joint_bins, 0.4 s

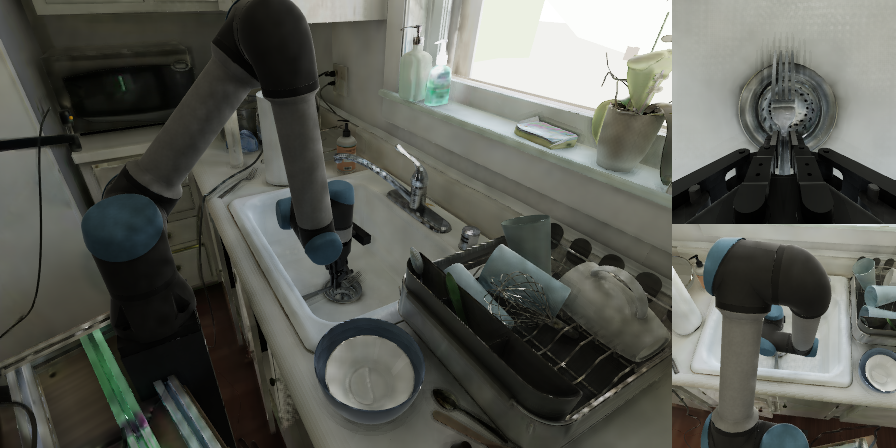R joints -185 -46 129 -170 -91 -12, 441 91 -155, -5 -1 -100, 11 -99 1, 10. Camera 82 -623 555, 38 75 -54, 89 -46 -1

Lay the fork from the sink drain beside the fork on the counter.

128 127 128 128 128 128 0
